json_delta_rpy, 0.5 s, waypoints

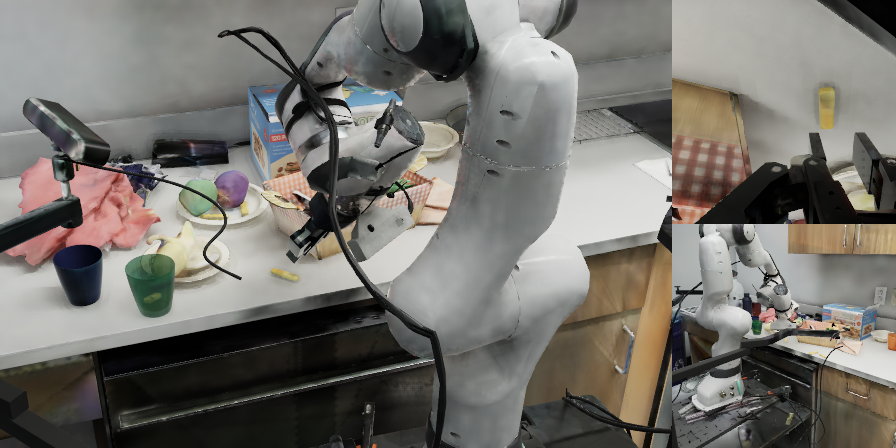R 467 120 262, 46 35 -81, -63 77 -2, 25. Camera -766 389 1016, 84 -23 -49, -26 -97 0

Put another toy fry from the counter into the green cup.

{"arm": {"position": {"x": 10.2, "y": 7.8, "z": -45.1}, "rotation": {"roll": -0.2, "pitch": 0.4, "yaw": 0.5}}}
